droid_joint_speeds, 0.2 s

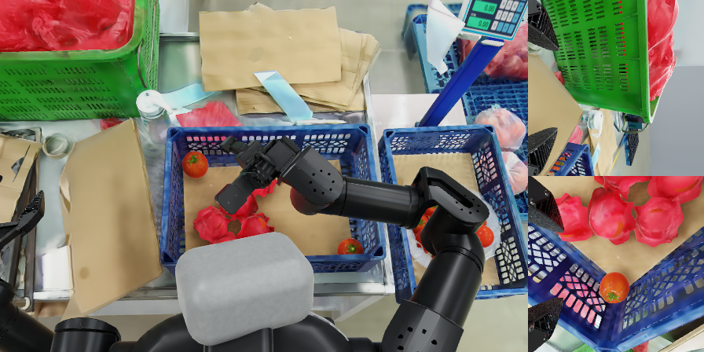R joints -68 -36 78 -122 29 34 71, 463 21 387, 37 33 -87, 58 65 49, 82. L joints 0 10 60 -137 -10 57 -88, 377 455 509, 90 -34 -26, -35 -94 1, 92. Camera 12 -26 1397, 38 -1 -92, -2 -100 1

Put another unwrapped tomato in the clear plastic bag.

[0.07, 0.42, 0.07, 0.34, 0.17, 0.04, -0.05, 0.11, 0.00, 0.00, 0.00, 0.00, 0.00, 0.00, 0.00, 0.00]
